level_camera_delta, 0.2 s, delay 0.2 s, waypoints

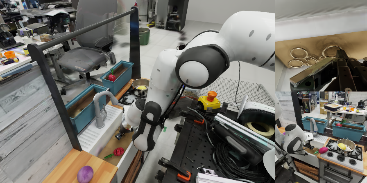R -100 768 592, -36 90 23, -55 -1 -84, 3. Camera 695, 0 60 80, 100 0 0

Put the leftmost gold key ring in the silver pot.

R551372569496510499497
